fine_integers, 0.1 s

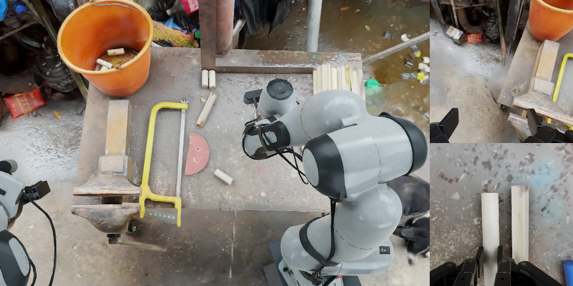R 424 -313 29, 2 1 -100, -9 -100 -1, 22. L 344 355 397, 47 -2 -88, 1 -100 3, 90. Camera 3 -8 1372, 31 -10 -95, -30 -95 0
42395,-31274,2907,-31316,1383,-339,2164,34426,35510,39712,30229,294,7479,8960

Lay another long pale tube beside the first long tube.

43215,-31147,2979,-31459,1387,-695,7,34425,35510,39715,30228,292,7480,8960
